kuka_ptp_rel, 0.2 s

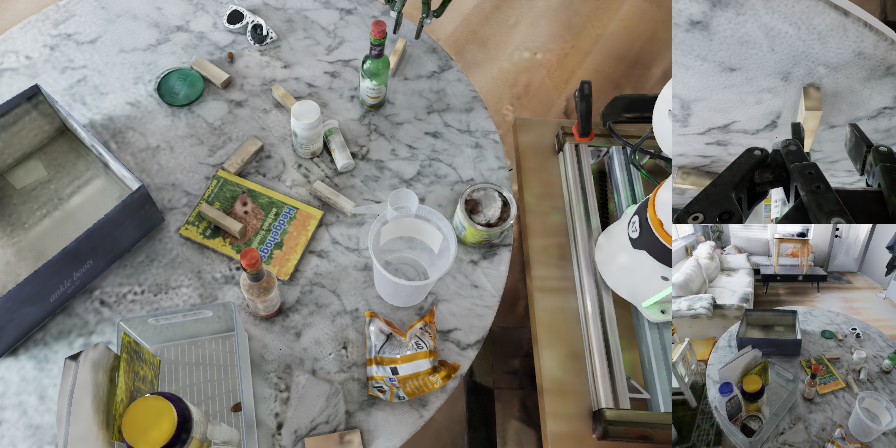R joints 78 -51 -131 -102 -10 114 -124, 353 -418 50, 16 55 -82, -95 32 3, 34. Camera 428 365 816, 3 -45 -89, -100 -7 0

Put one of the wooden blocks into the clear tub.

PTP_REL {A1 0.08, A2 -0.41, A3 -0.04, A4 -0.04, A5 -0.26, A6 0.33, A7 0.13}
GRIP(34.2)
